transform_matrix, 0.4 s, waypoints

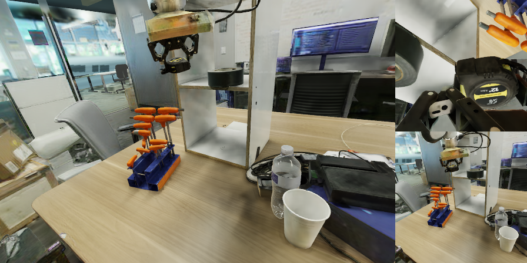R 649 105 393, 45 34 -83, -70 71 -9, 66. Camera 203 -279 427, 73 54 -41, 56 -82 -8
matrix: -0.554 -0.703 0.446 0.649 -0.623 0.705 0.337 0.105 -0.551 -0.091 -0.829 0.393; gripper: 0.066

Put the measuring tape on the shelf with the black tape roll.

matrix: -0.534 -0.709 0.460 0.658 -0.622 0.698 0.354 0.104 -0.572 -0.097 -0.814 0.397; gripper: 0.026
